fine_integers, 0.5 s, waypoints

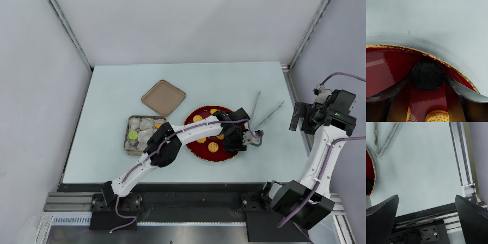R 225 -424 229, 55 -15 -82, -26 -97 0, 85. L 244 -201 22, -12 -49 -86, -97 24 0, 46. Camera -175 0 967, 51 3 -86, 1 -100 -3
22483,-42445,22899,28987,-3785,9041,8500,24412,-20066,2157,16586,-21218,4504,4594

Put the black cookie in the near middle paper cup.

22482,-42432,22893,29000,-3785,9041,8500,24623,-17561,7703,17813,-20467,4773,3502
